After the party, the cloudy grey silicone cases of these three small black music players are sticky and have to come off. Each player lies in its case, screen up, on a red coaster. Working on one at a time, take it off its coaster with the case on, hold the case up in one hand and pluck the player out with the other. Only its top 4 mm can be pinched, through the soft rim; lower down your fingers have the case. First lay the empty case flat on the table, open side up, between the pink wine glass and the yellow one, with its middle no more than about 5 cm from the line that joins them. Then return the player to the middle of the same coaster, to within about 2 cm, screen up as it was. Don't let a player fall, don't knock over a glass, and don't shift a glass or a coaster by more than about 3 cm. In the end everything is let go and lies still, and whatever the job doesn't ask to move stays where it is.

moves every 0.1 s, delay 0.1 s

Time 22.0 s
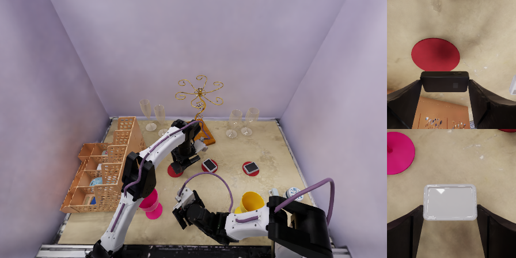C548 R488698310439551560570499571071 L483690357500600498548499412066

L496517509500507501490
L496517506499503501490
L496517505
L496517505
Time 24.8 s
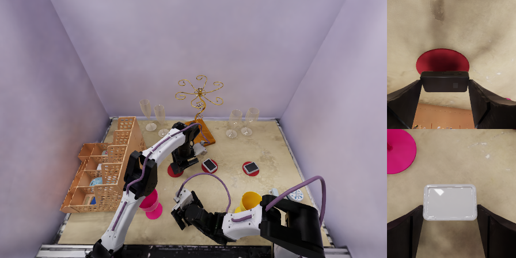C548 R487700310439552560570499572085 L482696359499600497543498410066

R499496500 L498509502
R504486502500501500500 L498513503
R508476502499502499500 L498513504
R522462508495507495500 L498511506
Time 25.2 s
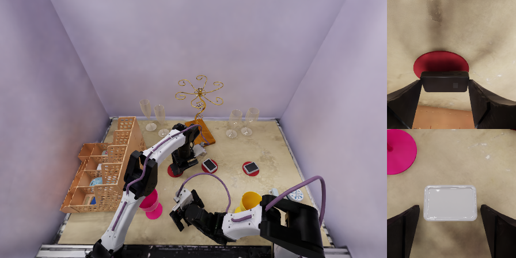C548 R487699310439552560570499572086 L482698359498600497543498410066

R533454513491512492500 L498511505
R551458519483520485500 L498507505502500499522
R567470519475526478500 L498506505502500499522
R581486516468530474500 L498503505502500499519
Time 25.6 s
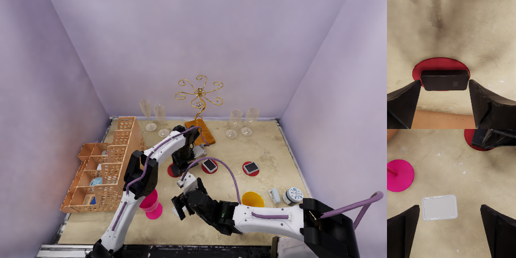C548 R493677319449556565580505559086 L481701359498600497543498410085

R590495510462532472500 L498501505
R596502504459533476500 L499494505
R596502501458534480500 L499488504
R595507499458535485500 L510478503504499494500
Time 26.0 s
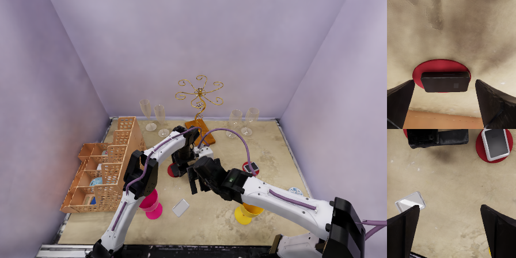C548 R516667331481578559597504525086 L482701359499600498543498410087

R593510497458536489500 L522469503506498490500
R583508494461533494500 L546466501511495479500
R573504493465531499500 L568467499516493470500
R550503488472522501500 L580477497520491461500
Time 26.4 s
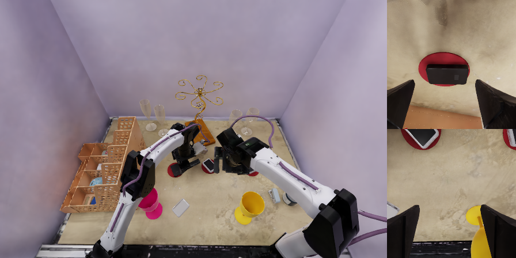C548 R544667340505593536599501484086 L486693360509599506546502411087

R532503484477515502500 L587485497523491456500
R513504479482506502500 L578491504526490453500
R503505479486502501500 L570491514529490450500
R500505481489501501500 L562489522530490452500
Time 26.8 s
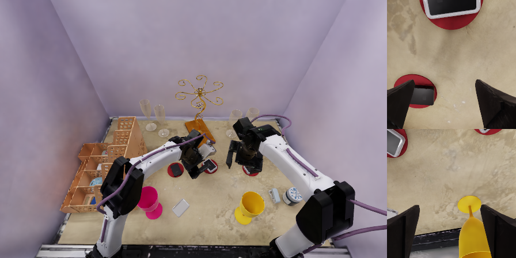C548 R552666340507597523596500471086 L503693351539589525552501415087

R499505483491500500500 L559484527530491453500
R499504485492500500500 L555484528527494460500
R499504486492500500500 L550484525522496467500
R499504488493500500500 L541482522517499475500
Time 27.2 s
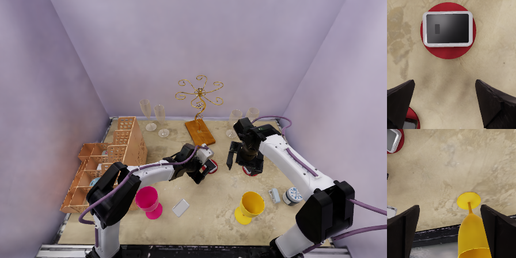C548 R552666338507598520596500471086 L511696355559567546560502420087

R499503491495500500500 L532486518511500482500
R499501495 L521497511506501489500
R499500498 L515507504502501493500
L512511501500501495500
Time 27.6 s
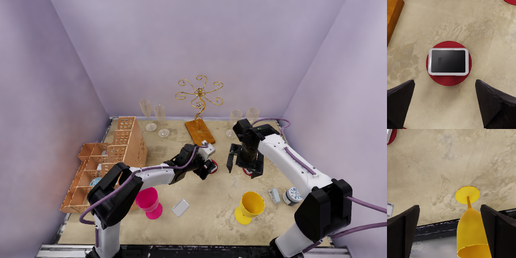C548 R552667335507599515595498470086 L517690360565554553561503421087

L510511500499501496500
L510512499499502497500
L509513499499502497500
L508512499499502497500
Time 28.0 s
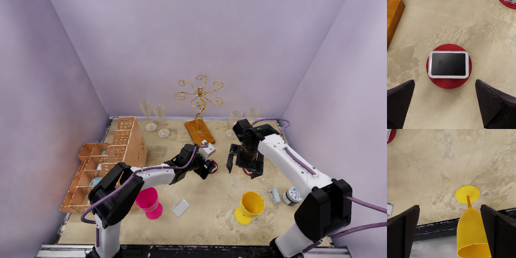C548 R552667335507599515596498471086 L518691360566553553562502421087

L507506498
L505498499
L504494501
L502496501
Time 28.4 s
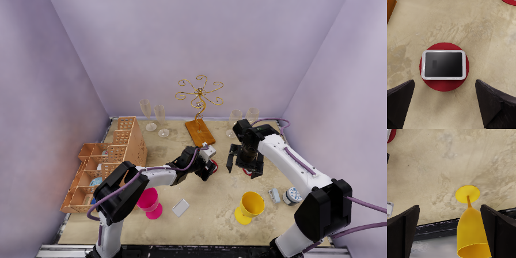C548 R552667335507599515596498471086 L519693360568552552560500420087

L500498501
hold
hold
hold
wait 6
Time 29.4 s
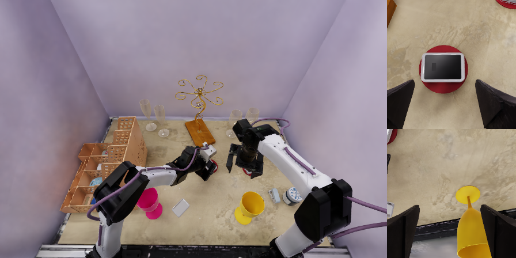C548 R552667336506599515596498471086 L520693360569551552560500420087

L500502502
L502505504
L505512507
L508518510
L510519512
L510515513
L509505512503500498500
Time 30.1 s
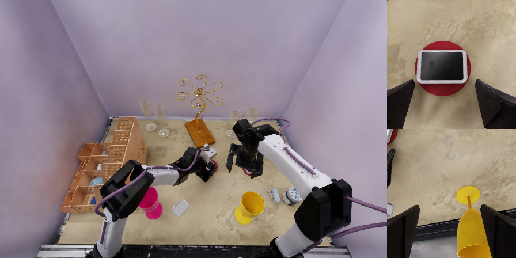C548 R552667336506599515596498471086 L520700360567555550560499420087

L509498512504500497500
L507496509503500498500
L506497508503500498500
L506496507503500498500
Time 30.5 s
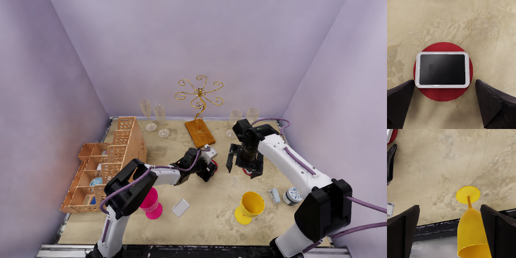C548 R552667336506599515596498471086 L521701362567554550560499420087

L505497507
L505497506
L505498507
L504498506
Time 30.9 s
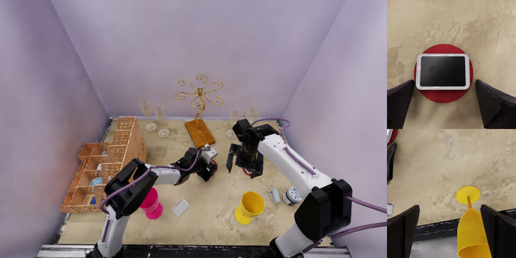C548 R552667336506599515596498471086 L522700362568553551560499420087

L503498504
L501497502
L501498501
hold
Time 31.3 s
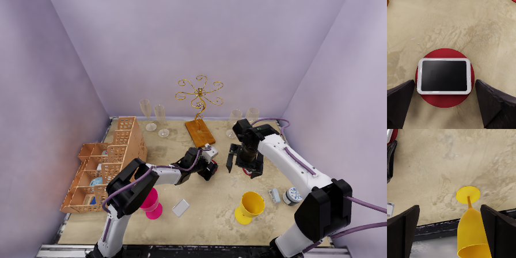C548 R552667336506599515596498471086 L523700363568552552560500420087

hold
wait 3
L499500500500500501473
L500500500500500501473
L499500500500500501480
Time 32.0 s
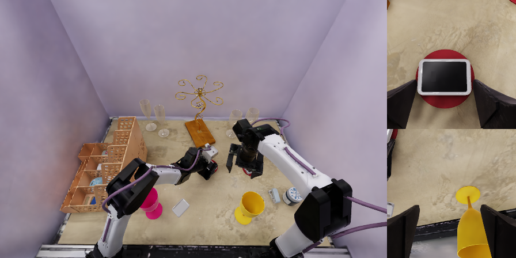C548 R552667336506599516596498471086 L523700363568551552560500420071

L499501500499500501490
L499501500499500501490
L499501499499500501490
hold
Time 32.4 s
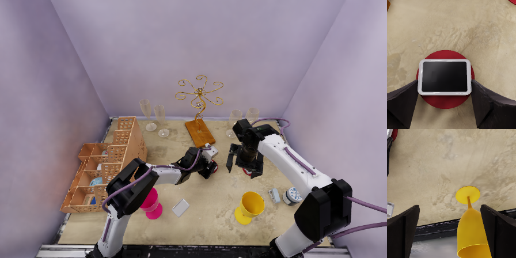C548 R552667336506599516596498471086 L523700364568551552560500420071

L499501499
L498496498
L497491498
L493479489500499500490
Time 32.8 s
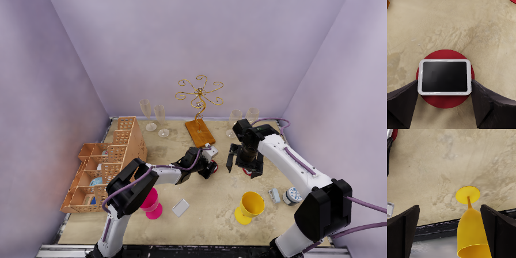C548 R552667336506599516596498471086 L523700363568552552560500420071

L488468480500498500490
R494501500497505501500 L479455464500495500490
R489502501495509502500 L473446452501492499490
R471504502491517503500 L476447444501489498490
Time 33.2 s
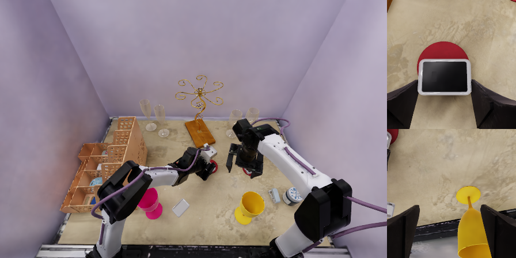C548 R551667337506599516595499468086 L518692356566553553562501422071

R456508500487524505500 L479455441501486498490
R443511495486525506500 L492472446499482499490
R437514489485524507500 L501487450497479500490
R449514484487520506500 L507498464497479501490
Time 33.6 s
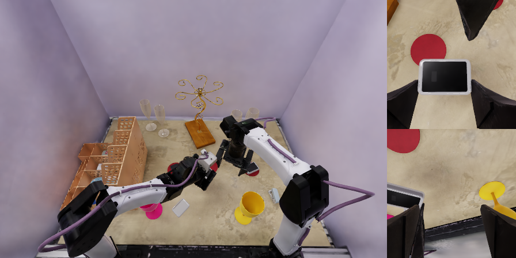C548 R535670341505600508588500452086 L519677338563549560568502427071

R460513483490516505500 L506505475497479501490
R477511484492511503500 L499502491499482500490
R487508488494508502500 L496499503500485499490
R494507490494505502500 L494498508500489499490
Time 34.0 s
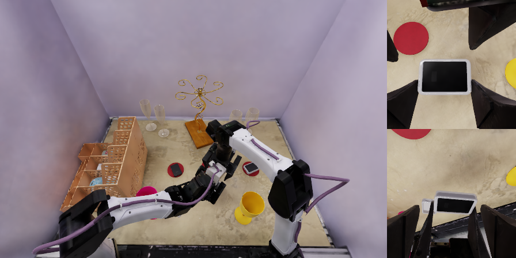C548 R525672338502600504582500443086 L522678329555552565576502435071

R497507492495504501500 L494499506500492499490
R498507492495502501500 L496499504500494499490
R499507492495502501500 L497499503500495499490
R499507491494501501500 L498499503500496499490
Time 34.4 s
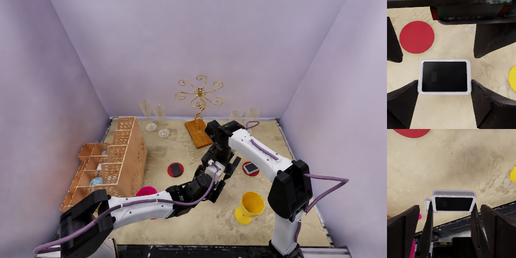C548 R525672338502600503581500442086 L521678330552552568579502438071

R499507491494501501500 L498499503500497499490
R500507491495501500500 L499499502
R501506494496501500500
R501504496
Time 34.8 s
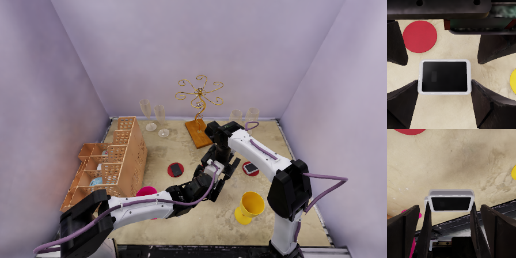C548 R525674337501600500581499441086 L521678330551552569580501440071

hold
hold
hold
hold
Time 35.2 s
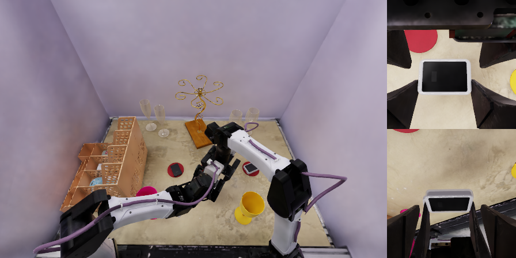C548 R524674336501600499581498441086 L521678331550552569580501441071

R500501500
R500503499
R498506498
R496509497501500501500
R494508498
R493506499503499502500
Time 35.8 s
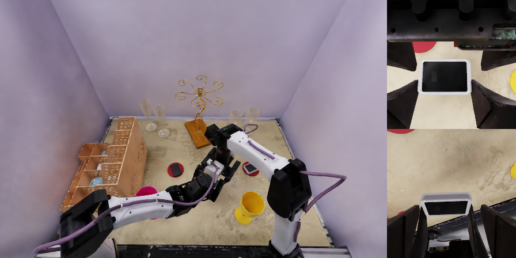C548 R525678334502600496580496440086 L521678331550552569580501441071

R492501501504499503500
R493498502504500503500
R495495502504500502500
R496493503504500502500
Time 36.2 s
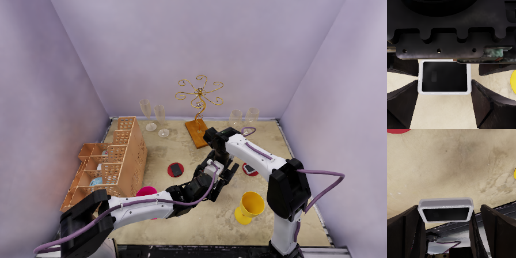C548 R524680334502600497580497440086 L521678331550552569580501441071

R496492502503499502500
R497492502503499502500
R497492502503499502500
R498493502503499502500
